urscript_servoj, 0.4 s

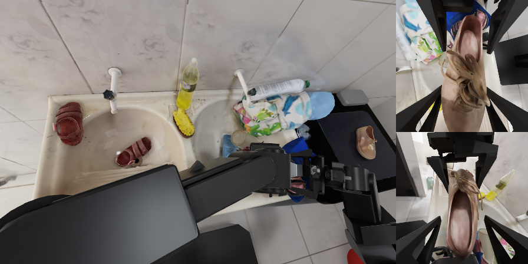R joints -22 33 11 -110 -57 52 50, 384 -114 180, 35 89 -31, 92 -27 27, 84. L joints 99 -24 -99 103 75 -21 -53, 404 -35 198, 18 -43 -89, -93 22 -30, 71. Camera 337 240 638, 39 -25 -89, -21 -96 18
servoj([-0.3919, 0.5733, 0.1880, -1.9122, -0.9932, 0.9006, 0.8737]) # right
rq_move(40) # right
servoj([1.7239, -0.4273, -1.7347, 1.7995, 1.3053, -0.3668, -0.9199]) # left
rq_move(73) # left

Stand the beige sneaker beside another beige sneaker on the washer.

servoj([-0.3921, 0.5621, 0.1880, -1.9121, -0.9836, 0.8973, 0.8745]) # right
rq_move(220) # right
servoj([1.7238, -0.4272, -1.7345, 1.7994, 1.3036, -0.3702, -0.9225]) # left
rq_move(179) # left
